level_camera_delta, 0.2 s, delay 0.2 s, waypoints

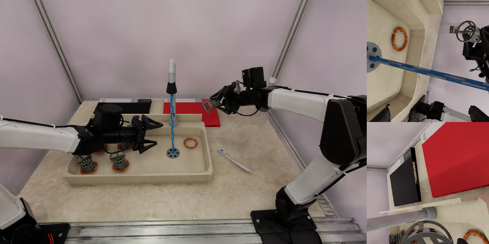R 149 431 625, -64 52 57, 57 81 -10, 45. L -88 474 465, 85 35 39, 29 -93 21, 77. Camera 638, 2 66 75, 100 -2 0

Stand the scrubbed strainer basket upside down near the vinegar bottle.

R546528538492515473455 L468495496491498524501
